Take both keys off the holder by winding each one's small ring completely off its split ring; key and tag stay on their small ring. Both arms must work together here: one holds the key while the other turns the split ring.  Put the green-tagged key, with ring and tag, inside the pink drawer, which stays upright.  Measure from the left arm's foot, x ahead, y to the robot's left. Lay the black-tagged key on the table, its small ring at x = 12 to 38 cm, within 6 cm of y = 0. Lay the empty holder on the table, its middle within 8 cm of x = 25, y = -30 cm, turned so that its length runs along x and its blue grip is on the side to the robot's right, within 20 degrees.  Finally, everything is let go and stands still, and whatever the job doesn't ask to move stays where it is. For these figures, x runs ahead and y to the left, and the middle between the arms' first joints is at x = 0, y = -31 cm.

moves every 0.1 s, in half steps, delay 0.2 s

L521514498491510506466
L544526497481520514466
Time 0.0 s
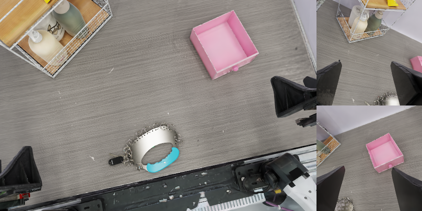C580 R565610284480520596593536512085 L427616248476516596586457529085

L560538494471530520476
L551540490468522524500
L525534487470508524500
L521530486473506523500
L529530488473512523500
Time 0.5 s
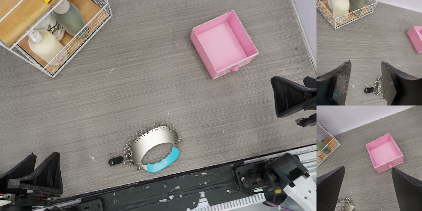C580 R565610284480520596593536512085 L441623247499530596595470511051

L535530487473516523500
L543530489473520523500
L550530488473524521500
L553530489472526519500
L558530486472528517500
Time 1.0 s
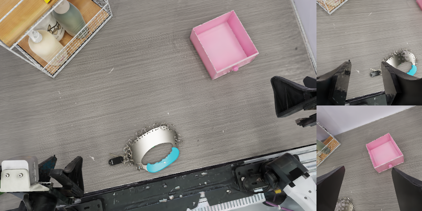C580 R565610284480520596593536512085 L450631246505549587599488501051

L564528485470532516500
L569528484470536516500
L569526484470538518500
L569526484470538518500
L569524482470540518500
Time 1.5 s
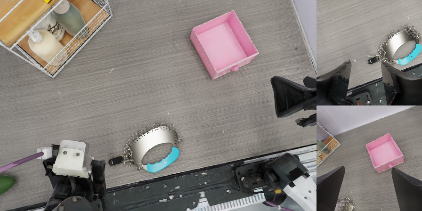C580 R565610284480520596593536512085 L461639245510565575599500487051

L569524484470540518500
L569526482468542518500
L569522482468542516500
L571524482468542516500
L570524480468542518500
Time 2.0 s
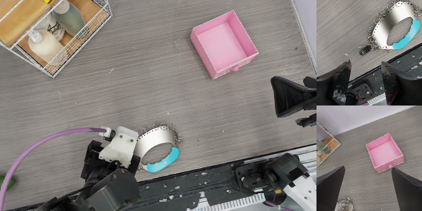C580 R565610284480520596593536512085 L473648243513582556594509466051

L570526480468544518500
L568524480468544518500
L566524479468542518500
L564524477467542520500
L564524477465542519500
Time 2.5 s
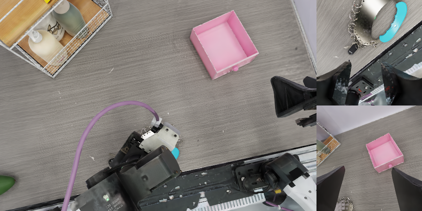C580 R565610284480520596593536512085 L487656242511593534582510444051

L563524474465544519500
L559524474463542521500
L555522473465542521500
L534510474472532517500
L511514476481522510500
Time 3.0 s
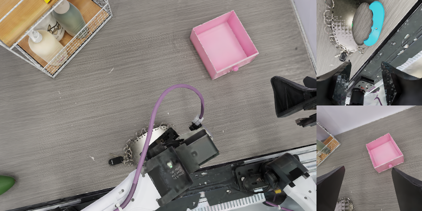C580 R565610284480520596593536512085 L502665241503599510565506425051

L493514476489514506500
L490516479493510505500
L490524481493508505500
L493526484495508505500
L497524485495508503500
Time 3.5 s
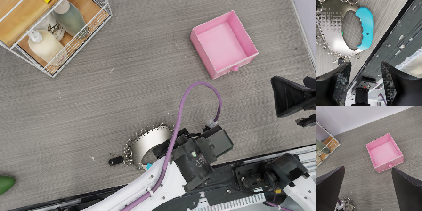C580 R565610284480520596593536512085 L506669240500600502558502419051

L497524487495506503500
L497522485495506503500
L497520485495506503500
L495518487495506503500
L495512487495506503500
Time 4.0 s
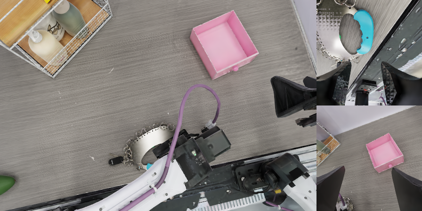C580 R565610284480520596593536512085 L506673240499600501557502418051

L493506484495506503500
L495502487497506504500
L493502484497506504500
L491502484497506504500
L491502484495506503500
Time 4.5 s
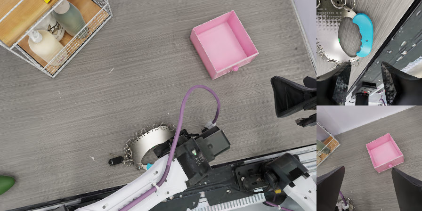C580 R565610284480520596593536512085 L507675240499600501557501418051

L492500488497504504500
L495496493
L497496495
L498496498
L498496498
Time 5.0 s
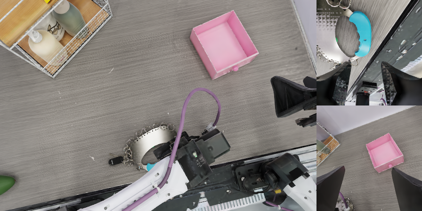C580 R565610284480520596593536512085 L506676238498600500555501417051

L498496500
L498496500
L498496500
L498496500
hold
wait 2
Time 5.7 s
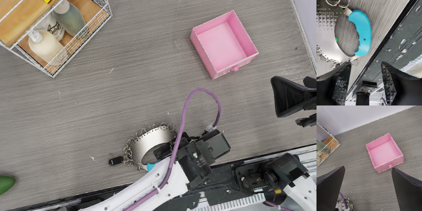C580 R565610284480520596593536512085 L506676238498600500555501416051

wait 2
L502510502
L501524506500502498500
L501534506
L502540509
L508538512501504496500
L507530514
L505532513
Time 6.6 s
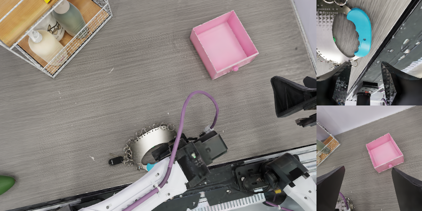C580 R565610284480520596593536512085 L505679237497600499554501416051

L503534513
L502538511
L502540511
L502540511
L502534509
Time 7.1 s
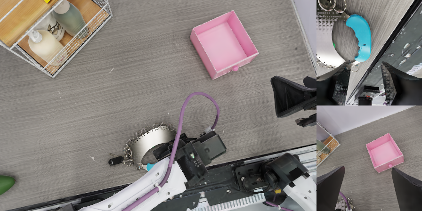C580 R565610284480520596593536512085 L505681238499600500552501415051

L500528508
L500524508
L498524508
L498522508
L498522508
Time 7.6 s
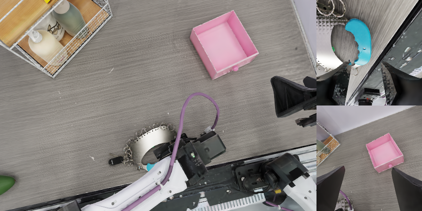C580 R565610284480520596593536512085 L506683238499600500552501415051

L497520505
L497514505
L499506504
hold
hold
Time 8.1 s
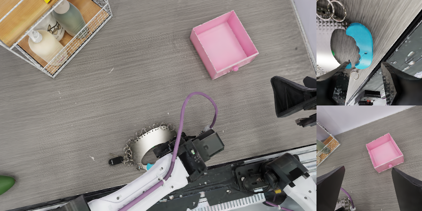C580 R565610284480520596593536512085 L505686239498600499553501415051

hold
L500504500
L500510500
L500512500
L498516498
L498518500
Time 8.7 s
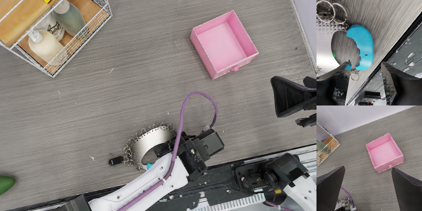C580 R565610284480520596593536512085 L506687239498600500553500415051

L500516500
L500516500
L500518500
L500514500
L500516500
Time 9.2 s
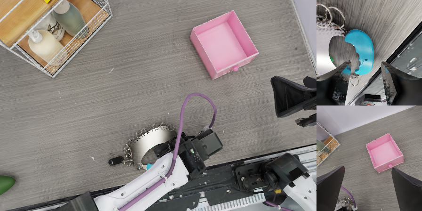C580 R565610284480520596593536512085 L506689239498600499553500415051

L502518500
L500516500
L500512500
L500506500
L500506500
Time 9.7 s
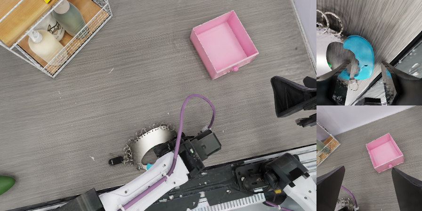C580 R565610284480520596593536512085 L506692239498600499553500415051

L500506500
L500506500
L500500500
hold
L500498500
L500496500
L500494500
L500492500
L500490502
L500490502
L500490500500500500460
L500490500500500500460
L500490500500500500460
L500490502500500500473
L502492502500500500473
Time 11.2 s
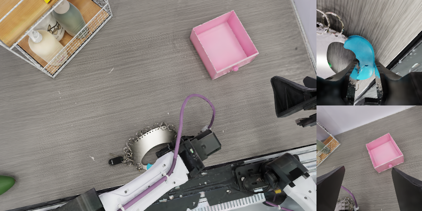C580 R565610284480520596593536512085 L506692239498600499552500415028

L504492503500500498473
L504492503
L504492503
L504492503
L504492503
L504492503
L504492501
L502494500
L502496500
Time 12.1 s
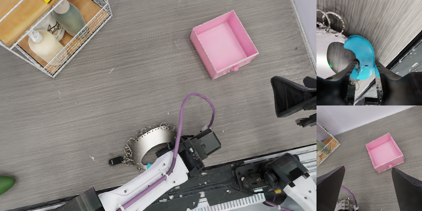C580 R565610284480520596593536512085 L506692239498600499553500415028

L502496500
L502496500
L502496500
L502496500
L502496500
L502496500
L502496500
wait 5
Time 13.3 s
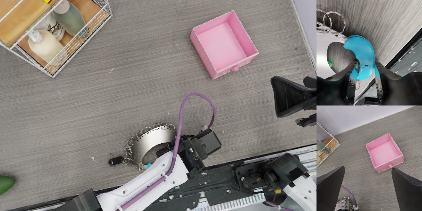C580 R565610284480520596593536512085 L506691239499600499553500415028

hold
R483512503504486499460 L500476500
R464524507507470497460 L500454500
R447534509511456496460 L498432500
R435524507519448498483 L496422499
R422510504525440499488 L485434501499506504490
R416502501529436500500 L477450503497512505490
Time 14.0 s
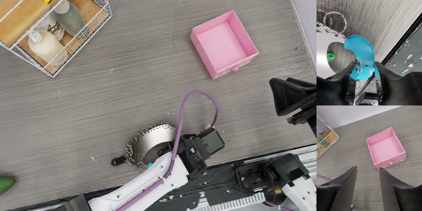C580 R563617285475523594593534516042 L507686240500600500553500415028

R418498503531436500500 L467468509496520507490
R422498504531438500500 L462476515496526507490
R423500504529438500500 L463476521499530506490
R423504504529438498500 L466474524499532504490
R425506505529438498500 L470472524500534502490
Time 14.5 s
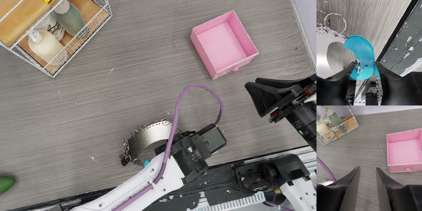C580 R551626287445517582582532548030 L504675242500600500546500411028

R426506503531438498500 L472472525500534502490
R430504502533440501500 L472474525500534502490
R433502500533440501500 L470474524500536502490
R434502500535442501500 L470476524500536502490
R435502499535442501500 L470474524500536502490
